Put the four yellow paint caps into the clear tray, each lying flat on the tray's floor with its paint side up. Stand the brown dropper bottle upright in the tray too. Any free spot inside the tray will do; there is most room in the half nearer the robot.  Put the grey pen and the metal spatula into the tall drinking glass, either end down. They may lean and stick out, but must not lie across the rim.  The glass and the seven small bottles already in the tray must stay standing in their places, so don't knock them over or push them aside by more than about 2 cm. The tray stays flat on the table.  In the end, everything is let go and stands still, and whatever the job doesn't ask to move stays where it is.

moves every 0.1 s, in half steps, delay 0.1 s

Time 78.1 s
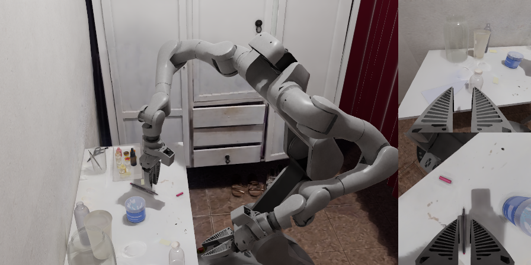C535 R450816608496600503449500414025e477709684 L501793502417555502502499600041e649722531 E500542

R490528498495500496500
R495522498
R502522501
R506516501
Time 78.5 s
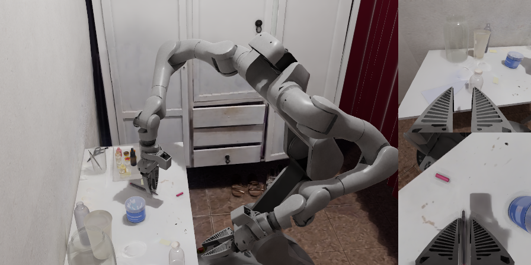C535 R448822608499600500449500414025e477708684 L501793502417555502502499600041e649722531 E500542

R506510501
R504506502
R504504502e495490498
Re495490498
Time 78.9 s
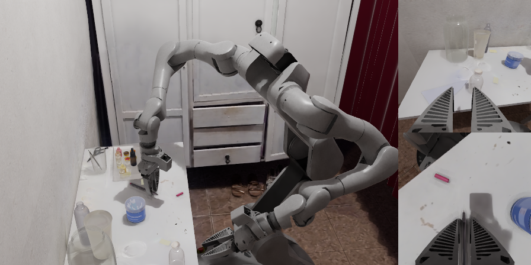C535 R449824608500600500449501414025e476709683 L501793502417555502502499600041e649722531 E500542

R491492496
R494496499
R501500503
R499500502
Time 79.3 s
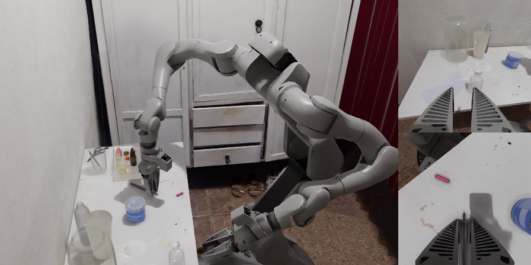C535 R449824608500600500449500414025e476708683 L501793502417555502502499600041e649722531 E500542

hold
R502504501500500500493
R503506499500500500493
R500508500
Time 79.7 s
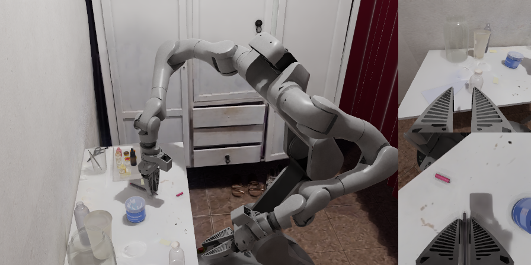C535 R449824608500600500449500414020e476708683 L501793502417555502502499600041e649722531 E500542

R502508501
R502506501
R502504501e492488494
Re491488496
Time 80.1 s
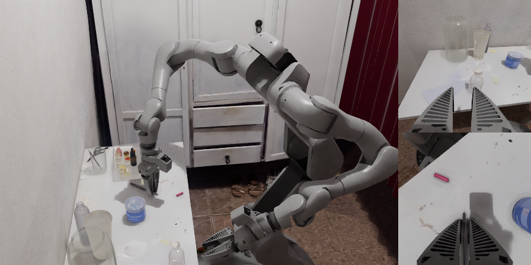C535 R449825608500600500449500414017e476708683 L501793502417555502502499600041e649722531 E500542

R497498497
R499500497500500500482
R500500500500500500482
R500500500500500500494
